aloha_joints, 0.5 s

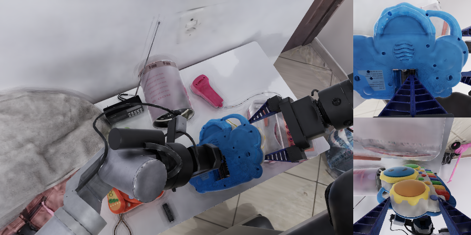R joints -76 -100 58 -143 -121 34 66, 264 -49 162, 15 69 -71, -98 21 0, 88. L joints 83 130 96 -129 137 43 58, 259 48 131, -5 -71 -71, -13 -70 71, 3. Camera 186 199 746, 33 -15 -93, -42 -91 0
[1.457, 2.263, 1.674, -2.245, 2.399, 0.757, 1.017, 0.03, -1.335, -1.744, 1.019, -2.493, -2.105, 0.592, 1.153, 0.85]

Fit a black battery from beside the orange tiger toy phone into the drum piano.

[1.455, 2.083, 1.731, -2.210, 2.550, 0.947, 1.159, 0.03, -1.335, -1.744, 1.019, -2.493, -2.107, 0.590, 1.153, 0.45]
